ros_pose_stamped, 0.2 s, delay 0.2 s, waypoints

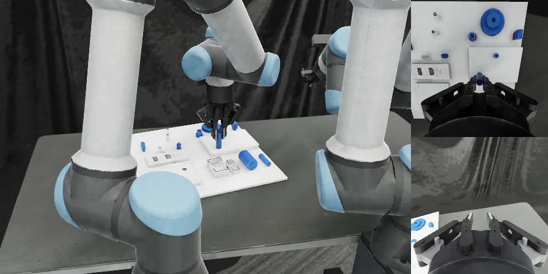R 520 -266 190, 75 -18 -64, -22 -97 1, 34. L 493 38 69, 0 0 -100, 15 -99 0, 15. Camera -603 313 661, 86 -19 -47, -21 -98 0
right_pose: {position: {x: 0.5201, y: -0.2657, z: 0.1900}, orientation: {x: 0.899, y: -0.100, z: 0.424, w: 0.053}}
right_gripper: {position: 0.0340}
left_pose: {position: {x: 0.4930, y: 0.0380, z: 0.0691}, orientation: {x: -0.997, y: -0.075, z: 0.000, w: 0.001}}
left_gripper: {position: 0.0150}

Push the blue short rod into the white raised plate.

right_pose: {position: {x: 0.5198, y: -0.2664, z: 0.1902}, orientation: {x: 0.899, y: -0.103, z: 0.422, w: 0.054}}
right_gripper: {position: 0.0339}
left_pose: {position: {x: 0.4931, y: 0.0380, z: 0.0673}, orientation: {x: -0.997, y: -0.074, z: 0.001, w: 0.000}}
left_gripper: {position: 0.0002}
